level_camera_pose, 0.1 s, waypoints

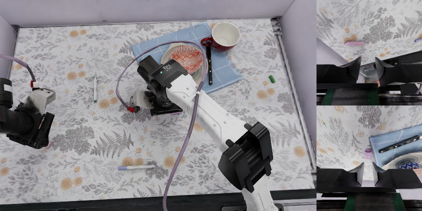R 60 685 224, 1 100 0, -15 0 99, 26. L -358 624 102, 5 99 12, 94 -1 -33, 47. Camera 746, 0 95 32, 100 0 0
R515671306501600500485500599026 L411656276505599512594499467047

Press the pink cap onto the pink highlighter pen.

R516671307501600499487501599026 L407658276501600508582504443048
